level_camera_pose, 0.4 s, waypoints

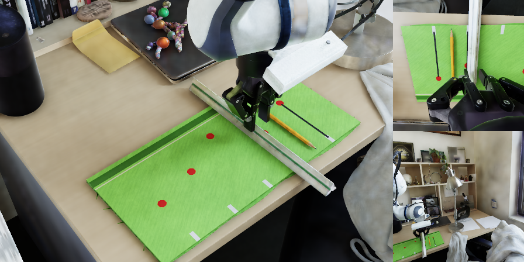R 94 660 674, 2 100 -3, -77 0 -64, 31. Camera 701, -1 71 70, 100 1 0
R524665418502600497423500436031

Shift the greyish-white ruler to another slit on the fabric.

R524667417500600500424500435030
